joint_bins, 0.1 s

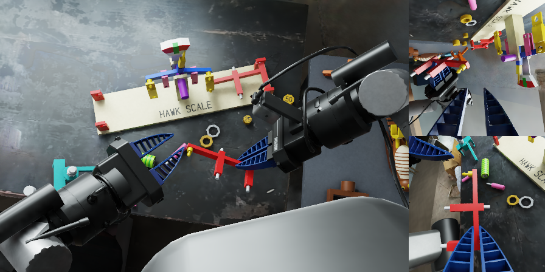R joints -14 -44 15 -99 -92 77 -130, 282 -106 95, -6 78 -62, 80 -34 -50, 8. L joints -5 51 -35 -124 70 21 -43, 328 15 164, 46 -81 -36, 89 43 16, 26. Camera 126 7 869, 28 -7 -96, -23 -97 0

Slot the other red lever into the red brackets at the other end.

126 132 127 137 121 130 130 0 128 128 128 128 128 128 128 64
